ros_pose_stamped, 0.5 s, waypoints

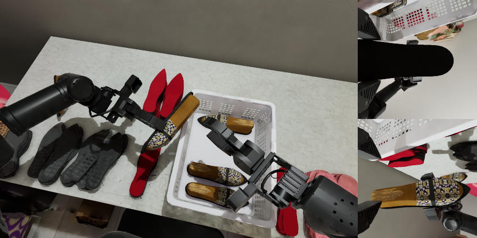R 415 -28 260, 52 81 -28, 5 30 95, 74. L 374 92 257, -25 -97 1, -21 7 98, 71. Camera 164 -8 801, 42 12 -90, 27 -96 0
right_pose: {position: {x: 0.4148, y: -0.0284, z: 0.2604}, orientation: {x: 0.180, y: 0.780, z: 0.563, w: 0.204}}
right_gripper: {position: 0.0743}
left_pose: {position: {x: 0.3744, y: 0.0923, z: 0.2574}, orientation: {x: 0.684, y: -0.165, z: -0.013, w: 0.711}}
left_gripper: {position: 0.0706}

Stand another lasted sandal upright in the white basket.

right_pose: {position: {x: 0.3857, y: -0.0171, z: 0.2858}, orientation: {x: 0.014, y: 0.732, z: 0.659, w: 0.172}}
right_gripper: {position: 0.0805}
left_pose: {position: {x: 0.3698, y: 0.0822, z: 0.2679}, orientation: {x: 0.660, y: -0.175, z: -0.011, w: 0.730}}
left_gripper: {position: 0.0299}
